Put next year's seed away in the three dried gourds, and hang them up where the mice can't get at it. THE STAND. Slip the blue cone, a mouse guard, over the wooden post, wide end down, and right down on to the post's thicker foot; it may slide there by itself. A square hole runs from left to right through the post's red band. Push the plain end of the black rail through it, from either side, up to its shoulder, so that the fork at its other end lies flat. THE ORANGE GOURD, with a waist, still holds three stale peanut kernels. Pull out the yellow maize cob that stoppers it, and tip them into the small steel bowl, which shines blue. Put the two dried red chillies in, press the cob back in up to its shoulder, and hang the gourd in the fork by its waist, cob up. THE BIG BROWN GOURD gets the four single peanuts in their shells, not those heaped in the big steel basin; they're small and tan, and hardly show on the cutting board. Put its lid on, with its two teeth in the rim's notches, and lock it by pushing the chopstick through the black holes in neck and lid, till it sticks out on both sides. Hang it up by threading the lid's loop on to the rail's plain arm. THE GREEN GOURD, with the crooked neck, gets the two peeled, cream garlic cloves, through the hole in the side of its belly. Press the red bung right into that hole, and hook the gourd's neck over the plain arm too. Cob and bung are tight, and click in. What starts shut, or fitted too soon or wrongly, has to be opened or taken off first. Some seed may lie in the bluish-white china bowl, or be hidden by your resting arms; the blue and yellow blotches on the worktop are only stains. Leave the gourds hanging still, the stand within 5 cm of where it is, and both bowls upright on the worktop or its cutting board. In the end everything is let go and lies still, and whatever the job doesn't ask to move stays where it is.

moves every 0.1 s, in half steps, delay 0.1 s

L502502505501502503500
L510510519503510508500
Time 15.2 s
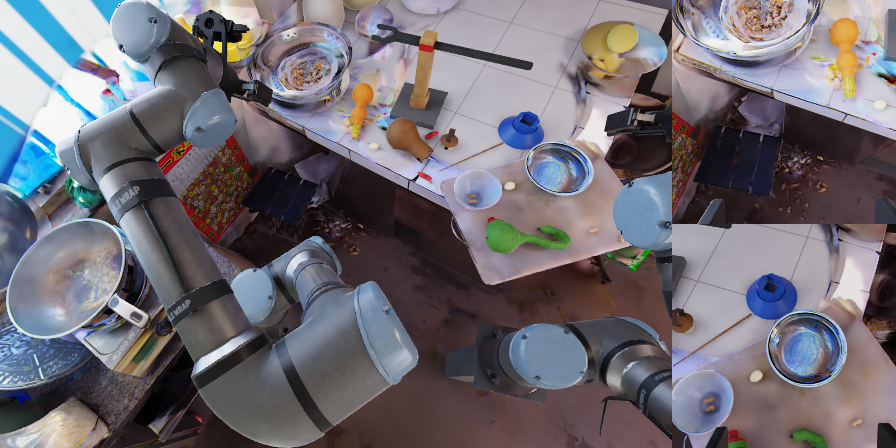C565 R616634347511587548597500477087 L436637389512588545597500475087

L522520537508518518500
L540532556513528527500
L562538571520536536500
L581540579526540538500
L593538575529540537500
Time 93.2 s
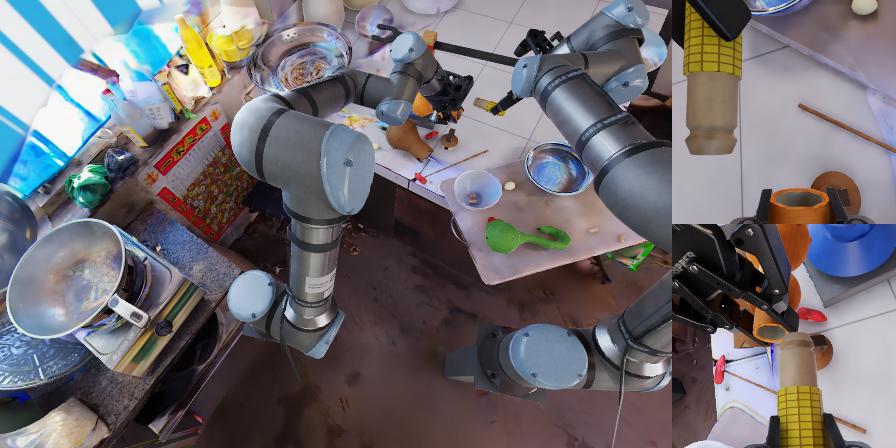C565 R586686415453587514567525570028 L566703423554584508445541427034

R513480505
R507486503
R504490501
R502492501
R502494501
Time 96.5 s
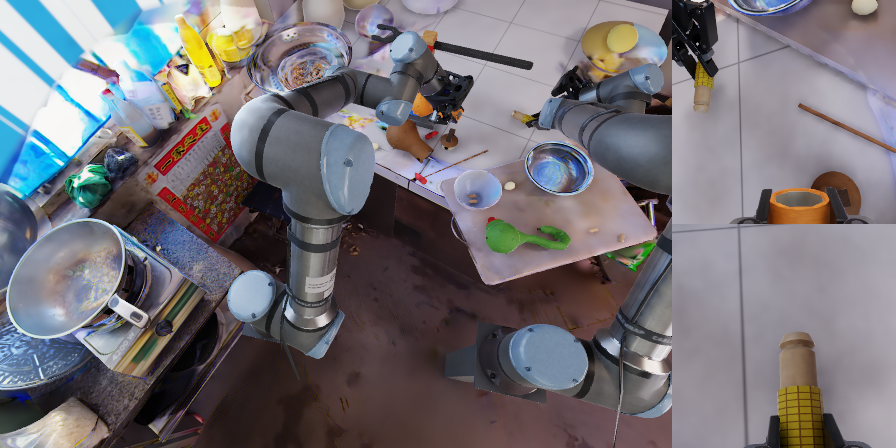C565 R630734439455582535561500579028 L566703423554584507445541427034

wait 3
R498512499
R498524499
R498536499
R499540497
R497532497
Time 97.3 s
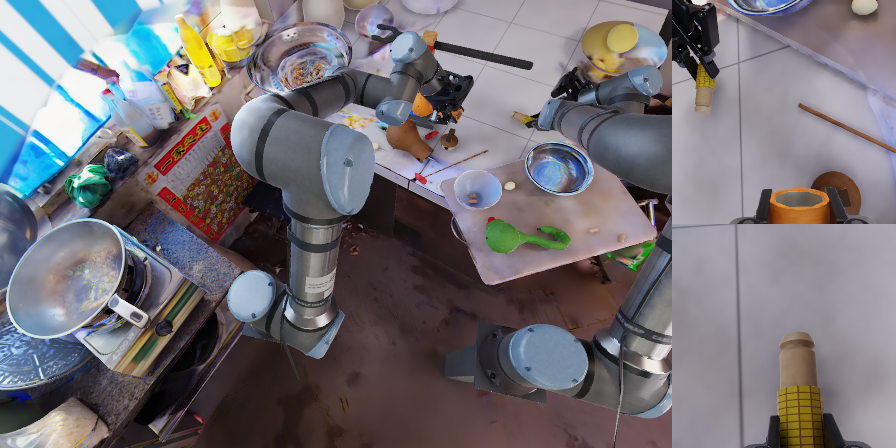C565 R630736440455582536561499579028 L566703423554584507445541427034

R497522497
R499514497500500500518
R499508497500500500518
R499506497500500500518
R499504497498500499518
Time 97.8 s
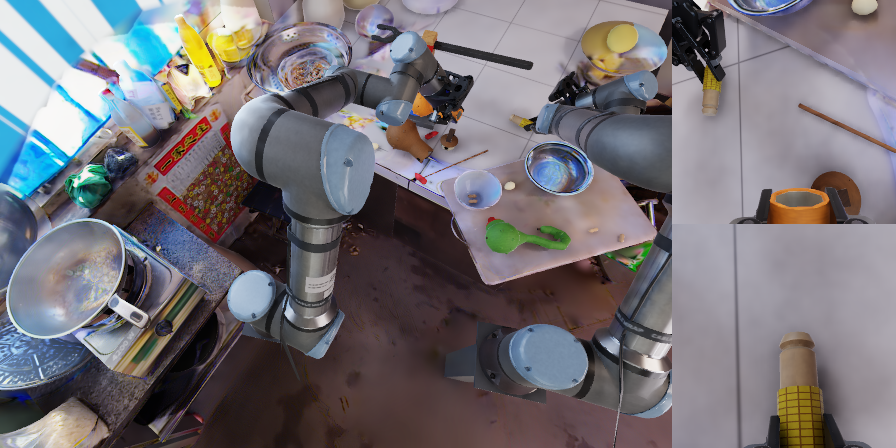C565 R630739439455582536561499579031 L566703423554584507445541427034

R493454495495504502513
R488406491490508503500
R477360482481520504500
R467330474474530505500
R472360478479526505500
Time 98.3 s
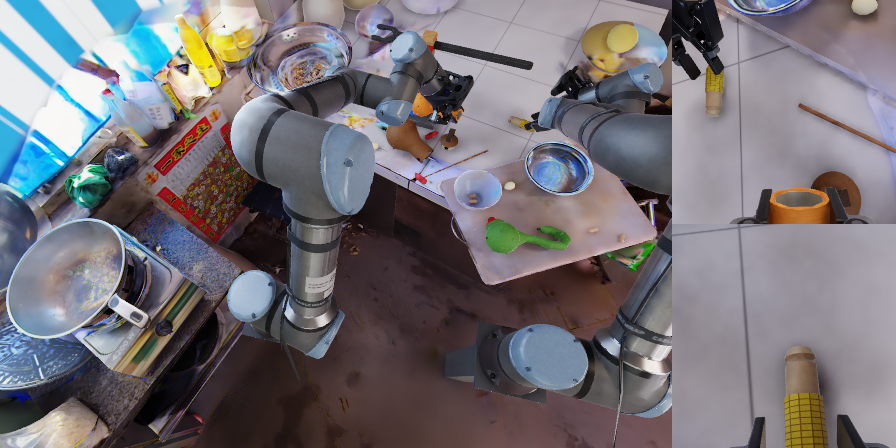C565 R628729438456583533565505576046 L566703423554584507445541427034

R466354472474530507500
R463350468471534508500
R456334464467538509500
R466364472474530507500
R463356468472532506500
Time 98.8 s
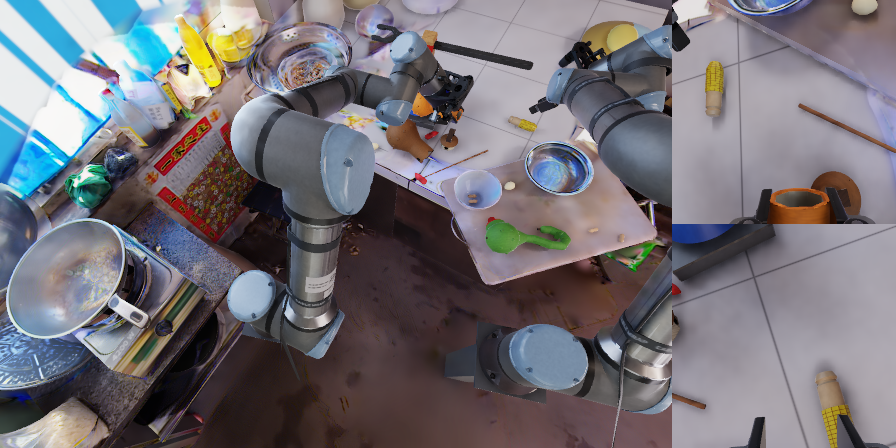C565 R624709434457586528576517563046 L566703423554584507445541427034

R462350466470534506500
R457334462466538506500
R465364469473530504500
R468378471474528505500
R472392474479524505500
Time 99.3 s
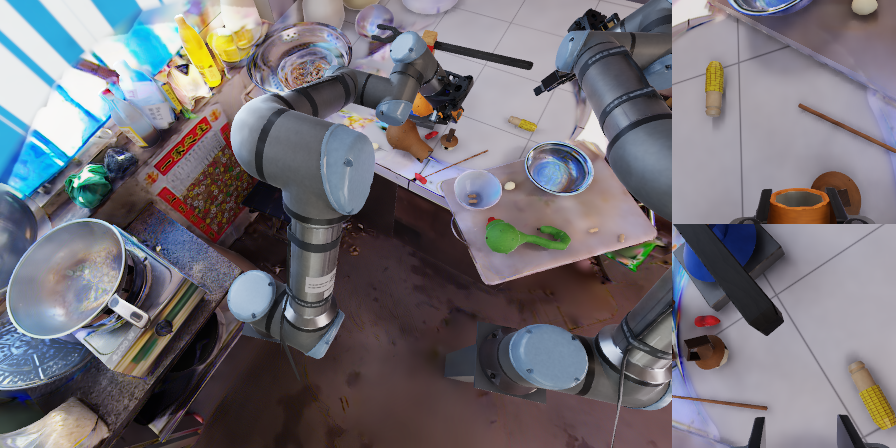C565 R618688429459589521584528546046 L566703423554584507445541427034

R479420481486518503500
R485442488490512503500
R492464493495508502500
R497478497
R498484499
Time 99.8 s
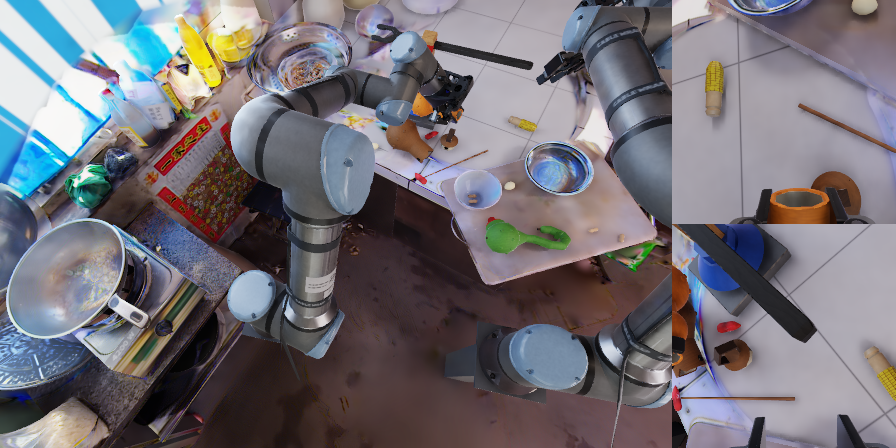C565 R615678426459589518587533535046 L566703423554584507445541427034

R498488499
R500490500
R500494500
hold
hold
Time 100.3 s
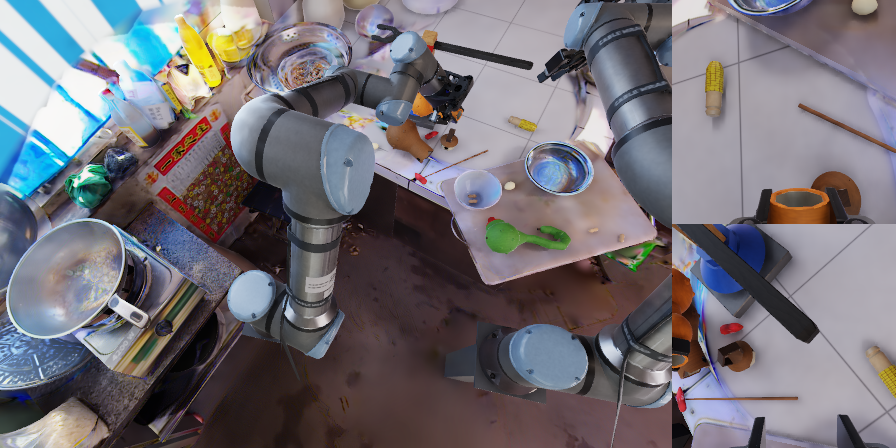C565 R615676426459589518588534535046 L566703423554584507445541427034

hold
L529504496502504501490
L607514484505510504490
L718528454513522505490
L702528454510520506490
L784542411517526507490
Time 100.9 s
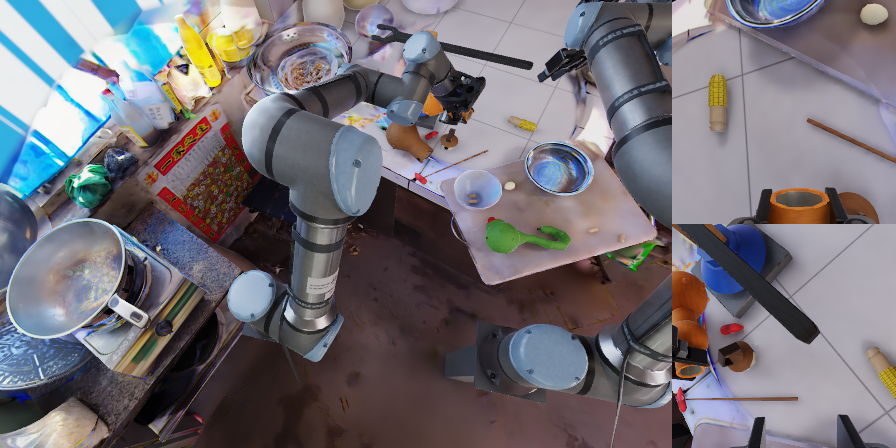C565 R615676426459589518588533535046 L581705421553585507441543432034

L721534423514520503490
L775548377518524503490
L709538399513518501490
L731546369515520499490
L669534396511516500490
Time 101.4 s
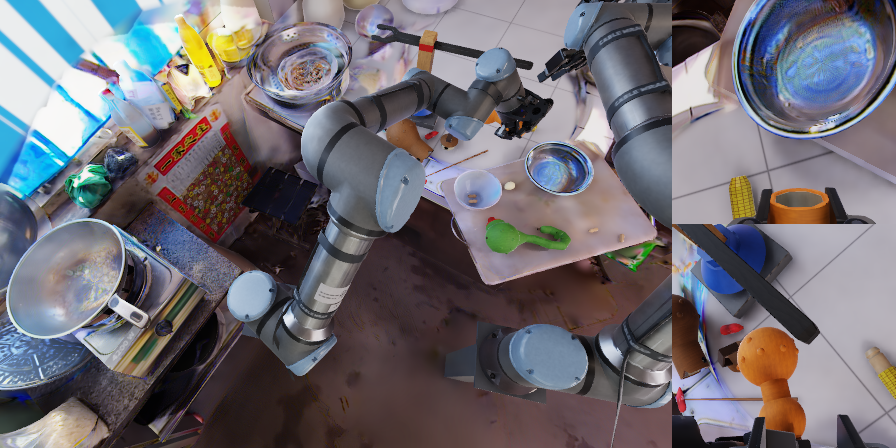C565 R615676426459589518588533535046 L617711407552585508433546443034

L648532401509514499490
L598522429506510500490
L563516454504506500490
L534510474
L518508488
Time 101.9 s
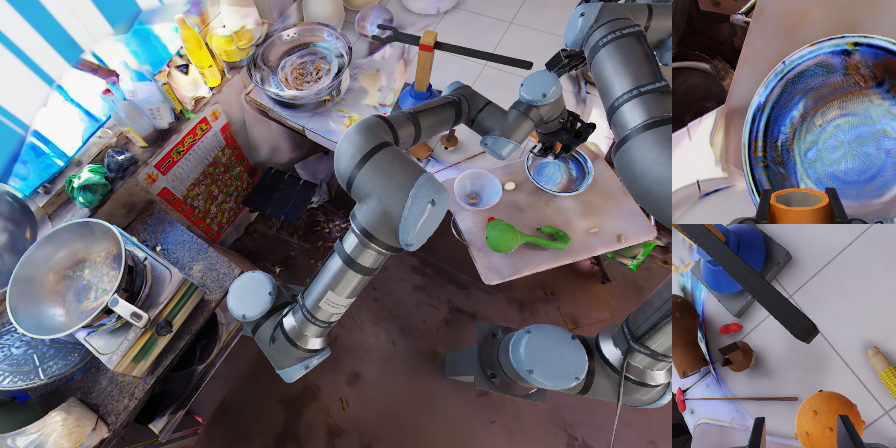C565 R615676426459589518588533535046 L634714396553585508430549448034

L508506495
L505504498
L503504499
hold
hold
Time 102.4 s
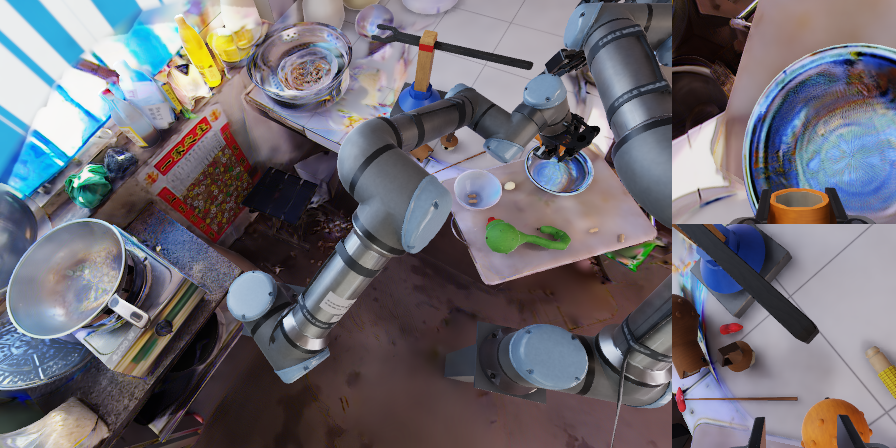C565 R615676426459589518588534535046 L635715394553585508429549449034

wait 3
L494510504513498510490
L490520509527498519490
L489530511540498529490
L489538511549498534490
L494538510555498536490
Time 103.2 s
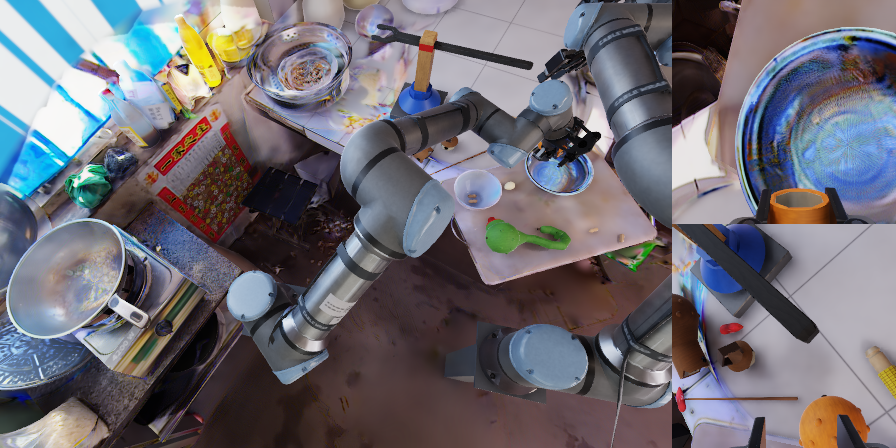C565 R615676426459589518588534535046 L634717395547587517427549453034

L495540507556500537490
L496536505558500538490
L497532503558500540490
L497526503558500540490
L499522504558500540490
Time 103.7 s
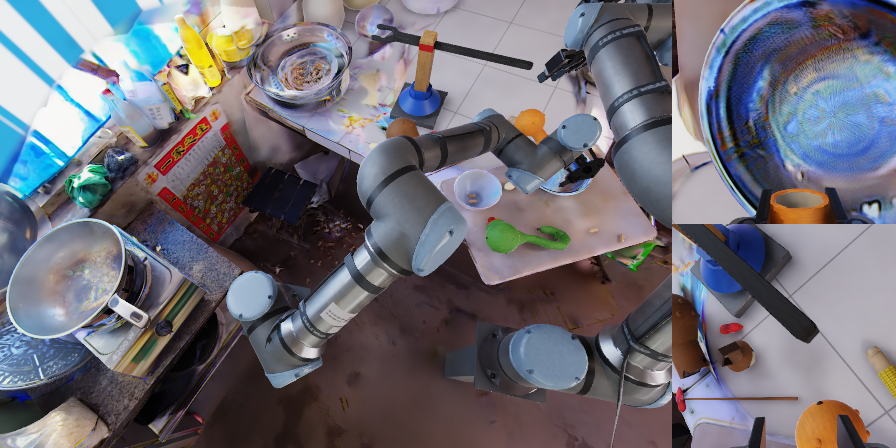C565 R615676426459589518588534535046 L633723397530586542418545466034

L499518502558500540490
L499516502558500540490
L500512500558500538490
L500510500558500538490
L501506498558502538490
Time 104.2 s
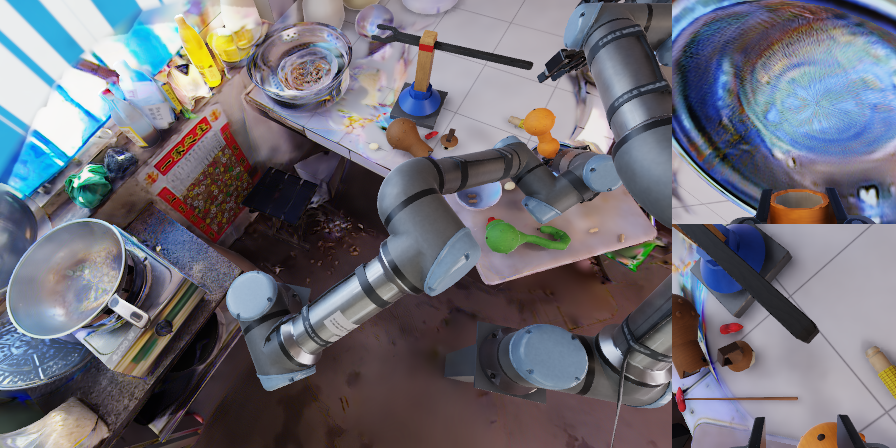C565 R615676426459589518588534535046 L633726397513573567409536479034

L501502498558500540490
L501500496546500531490
L500500496534500524490
L500500496520500514490
L499500497512500509490
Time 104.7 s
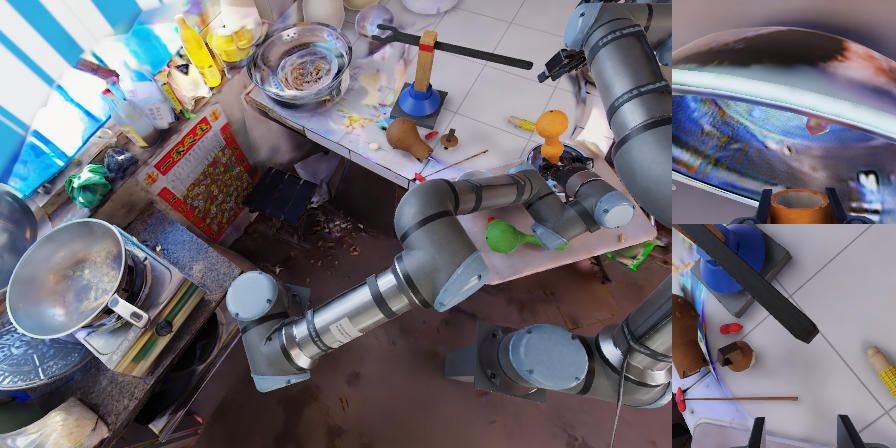C565 R615676426459589518588534535046 L633727397502555584404524487034

L501500498505500504490
hold
L500500500490500494490
L500500500476500484490
L500498500463500475490
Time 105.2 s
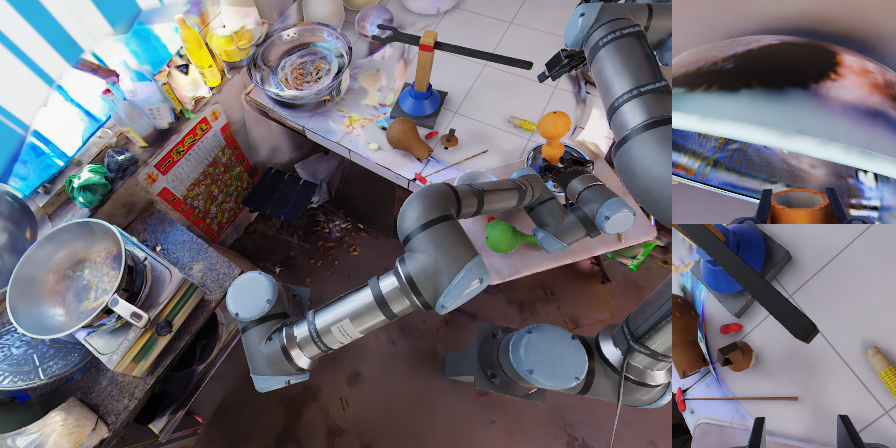C565 R615676426459589518588534535046 L633728397501553585403522488034

L499492504453500467490
L499488502445500464490
L498486499444500461490
L499482497442500460490
L499478497441498460490
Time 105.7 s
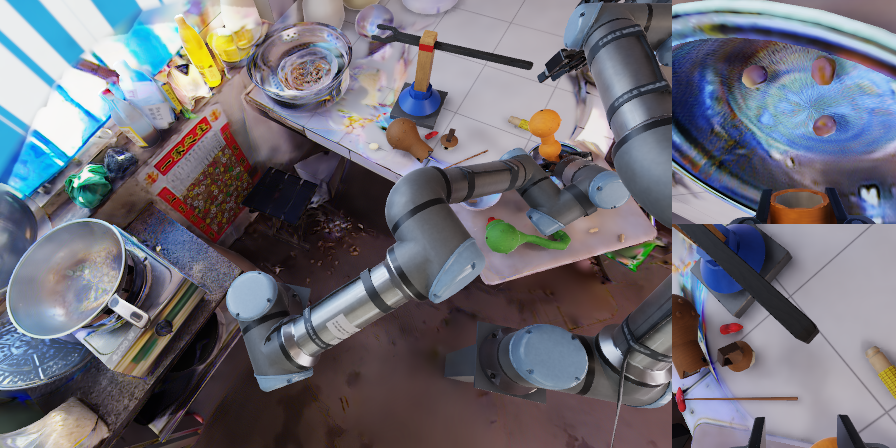C565 R615676426459589518588534535046 L634727397513572569408535481034

L499476497441498460490
L500472496441498460490
L500466496441500460490
L500462496441500460490
L500456494441500460490
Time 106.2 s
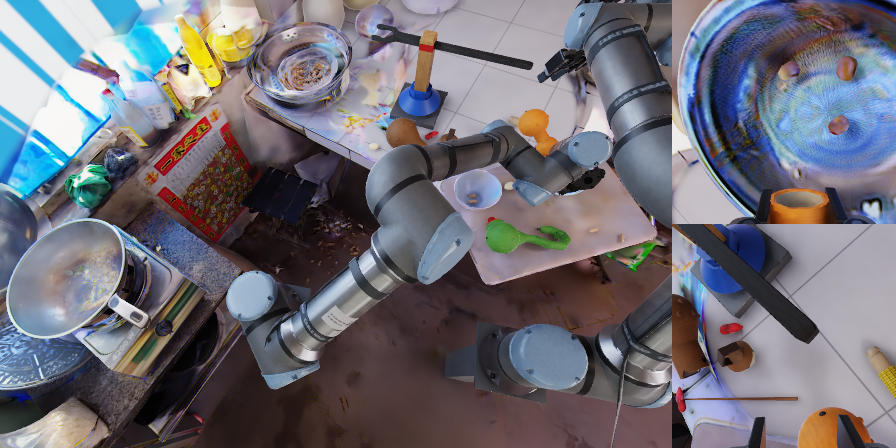C565 R615676426459589518588534535046 L634724397527584547416544469034

L500452494441500460490
L500458494452498469490
L500464496464498477490
L499474497478498485490
L496482499487500490490
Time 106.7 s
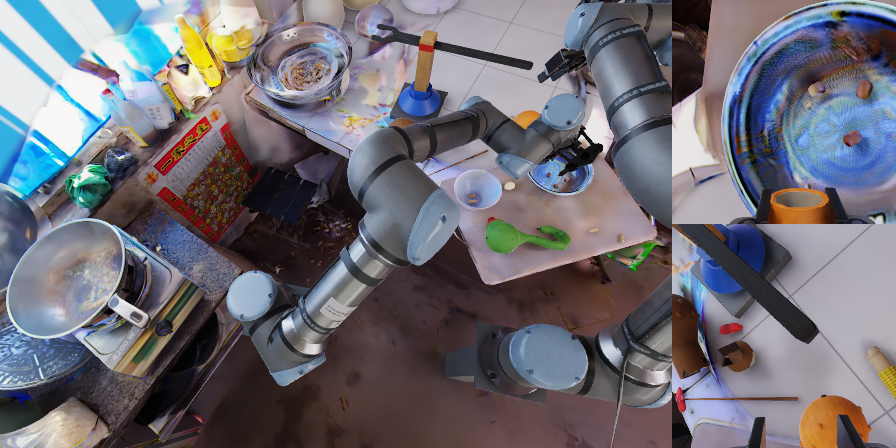C565 R615676426459589518588534535046 L634719396542587525424549457034

L496488499491500495490
L496490499
L498492499
L498492499
L498494499
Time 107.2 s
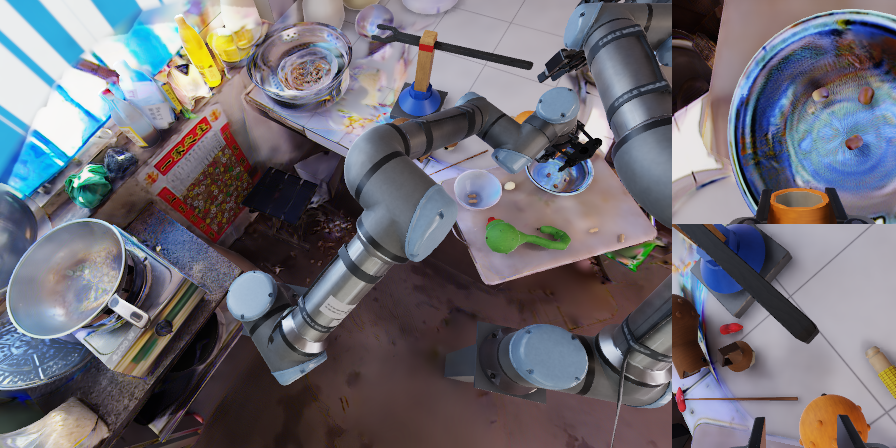C565 R615676426459589518588534535046 L634718396544587521425549455034

L498494499
hold
hold
hold
hold
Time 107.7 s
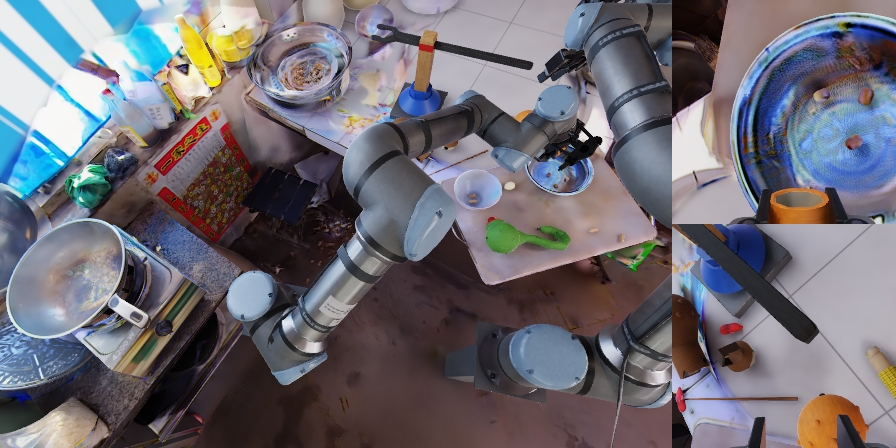C565 R615676426459589518588534535046 L634717396545587520426549454034

hold
L493496506501496498490
L472474521498488493490
L441444541495476485490
L400406564490464477490
L357374580485450466490
L318348588482440459490
L347378567486450464490
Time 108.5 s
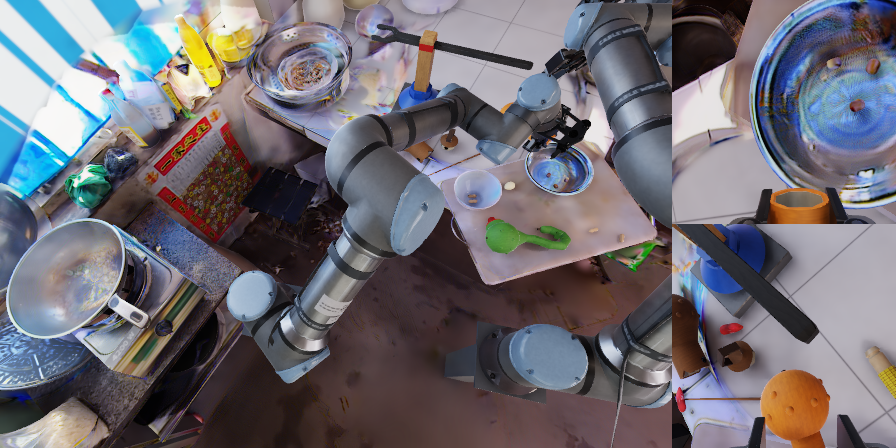C565 R615676426459589518588534535046 L623707403549584524437553443034

L322368562485444460490
L299364548483440455490
L269356537482434448490
L313386524484448457490
L303390505485448456490
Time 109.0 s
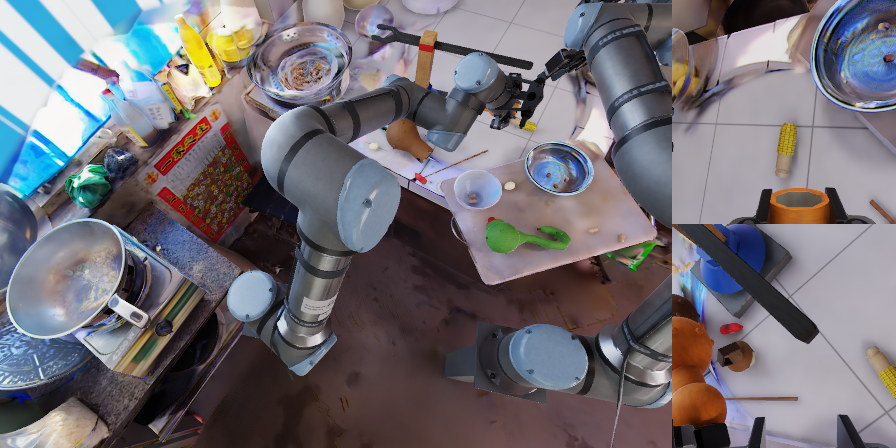C565 R615676426459589518588534535046 L594686412558574533471557423034

L303400488485448456490
L299406476484448453490
L310416465486452454490
L337434462487458461490
L378454466491470469490
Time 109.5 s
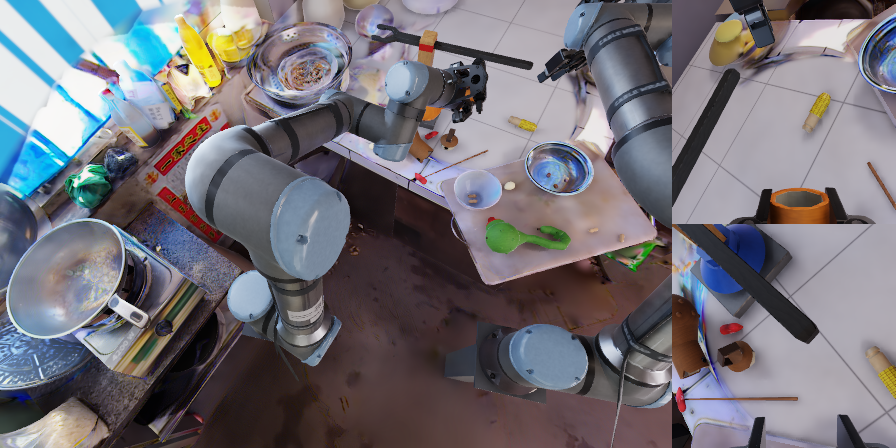C565 R615676426459589518588534535046 L565671411563563545506553416034

L421472476495480481490
L455484484498488489490
L478492491498494493490
L489496496
L496498499
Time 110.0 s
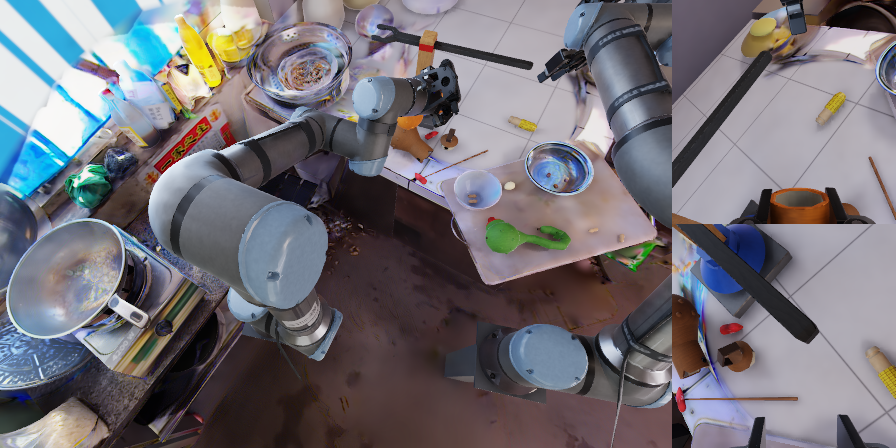C565 R615676426459589518588534535046 L552667407565558550521549416034

hold
hold
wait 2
L497500514499498497490
L486502548497490490490
L464504598494478476490
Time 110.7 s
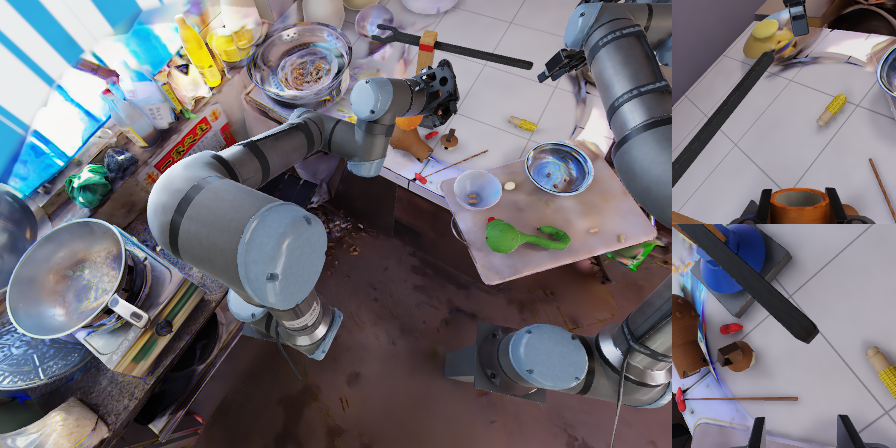C565 R615676426459589518588534535046 L552666408565557550522549416034

L437506656491464462490
L401510704488452448490
L365518737487446435490
L386516689489456446490
L359524692490456443490
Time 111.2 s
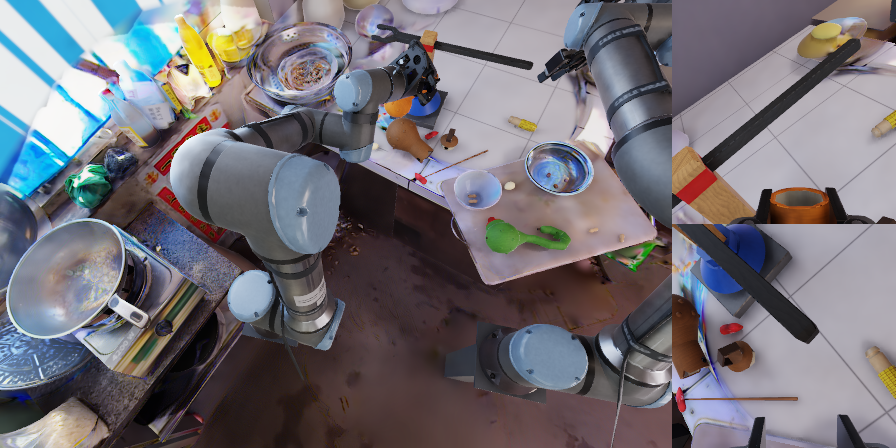C565 R615676426459589518588534535046 L542667431565546560547537420034

L338530686491456441490
L315538684492456439490
L349532641494466450490
L347536623495470453490
L364534597496476460490
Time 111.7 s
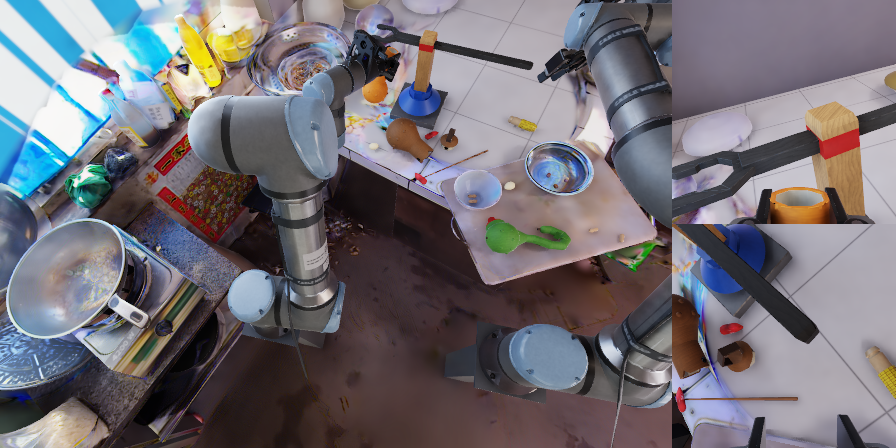C565 R615676426459589518588534535046 L518671458562530573572516432034

L387530574497480469490
L420522551498486478490
L452514531499492487490
L475508516500496494490
L488506508
